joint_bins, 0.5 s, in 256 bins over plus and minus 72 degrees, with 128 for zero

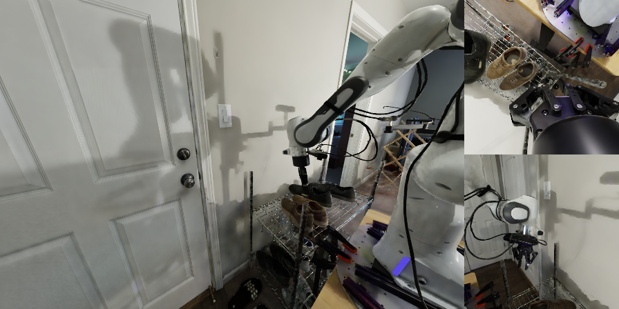R joints 9 -13 -13 -155 -7 130 -30, 337 -29 172, -21 -5 -98, -53 84 7, 35. Camera 55 600 525, 79 -54 -27, -57 -82 -4

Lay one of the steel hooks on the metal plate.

144 171 141 154 106 135 135 102
